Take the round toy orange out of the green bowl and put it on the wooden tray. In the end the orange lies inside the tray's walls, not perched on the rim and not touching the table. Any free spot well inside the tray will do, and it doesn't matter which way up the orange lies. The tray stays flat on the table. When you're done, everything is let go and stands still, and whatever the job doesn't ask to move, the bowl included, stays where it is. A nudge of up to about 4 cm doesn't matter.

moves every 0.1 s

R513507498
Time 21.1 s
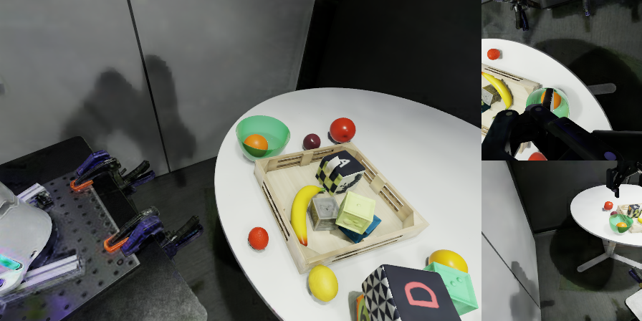C545 R457533397509596474453528584088e405437308

R525515496500500501500
R537522494501500503500
R546526492501499504500
R549528492502498505500
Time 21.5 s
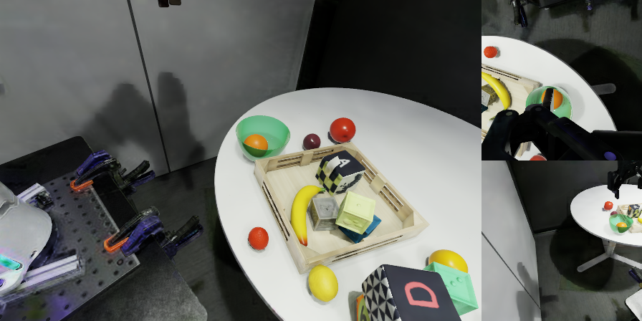C545 R463538396507597475453525584088e408438310

R548528493502498505500
R546527494502498506500
R544526495502498506500
R544526497503497507500
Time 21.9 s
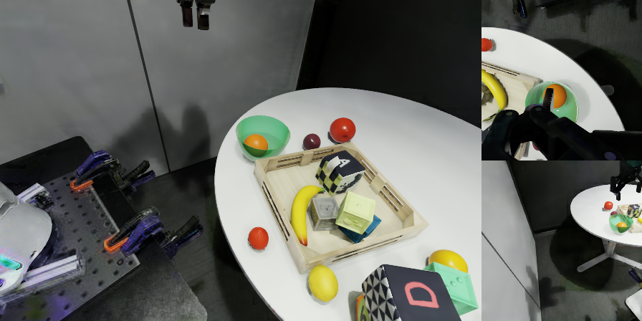C545 R478548392501597477451520585088e416439314

R544525499503497507500
R544526501503498508500
R543527502503498508500
R542528503504499509500
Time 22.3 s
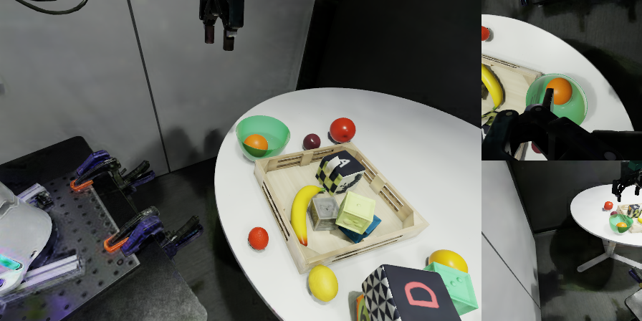C545 R490556390495598479448516584088e425442317

R541529503504499509500
R540531503505499510500
R540532503505499509500
R539533504505499509500
